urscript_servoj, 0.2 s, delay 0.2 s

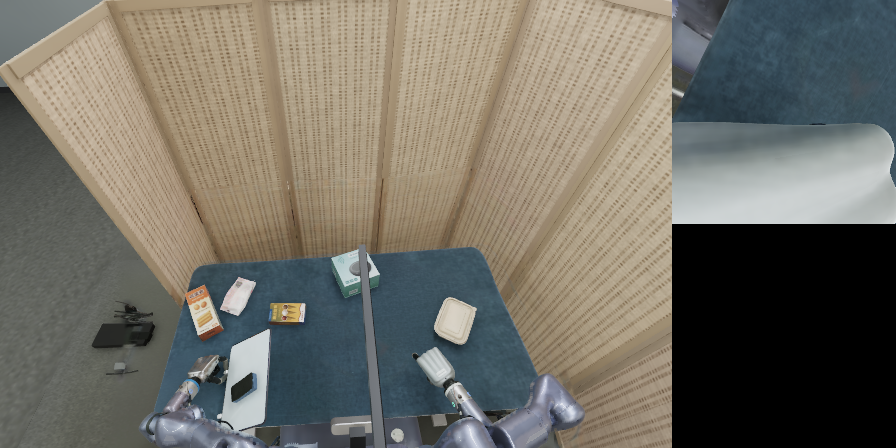R joints 22 -74 -11 -109 -81 79 -50, 294 -247 120, 9 30 -95, 83 51 24, 53, tips -27 91 122, -42 135 140, -45 75 100, -54 73 77, -71 74 70. L joints -28 -95 59 -22 55 71 -69, 333 461 15, 0 -62 -78, 100 6 -5, 10, tips -3 98 108, 16 111 143, 22 79 88, 35 79 70, 53 83 64. Camera -86 28 1276, 68 1 -74, -2 -100 -3
servoj([0.3830, -1.2925, -0.1944, -1.9067, -1.4190, 1.3769, -0.8660]) # right
rq_move(120) # right
set_thumb([-0.027, 0.091, 0.122]) # right
set_index([-0.042, 0.135, 0.140]) # right
set_middle([-0.045, 0.075, 0.100]) # right
set_ring([-0.054, 0.073, 0.077]) # right
set_little([-0.071, 0.074, 0.070]) # right
servoj([-0.4855, -1.6548, 1.0292, -0.3839, 0.9638, 1.2383, -1.2120]) # left
rq_move(228) # left
set_thumb([-0.003, 0.098, 0.108]) # left
set_index([0.016, 0.111, 0.143]) # left
set_middle([0.022, 0.079, 0.088]) # left
set_ring([0.035, 0.079, 0.070]) # left
set_little([0.053, 0.083, 0.064]) # left

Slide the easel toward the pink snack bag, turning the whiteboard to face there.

rq_move(103) # right
servoj([-0.4794, -1.6583, 1.0351, -0.3621, 0.9683, 1.2380, -1.2216]) # left
rq_move(162) # left
set_thumb([-0.002, 0.096, 0.114]) # left
set_index([0.016, 0.120, 0.147]) # left
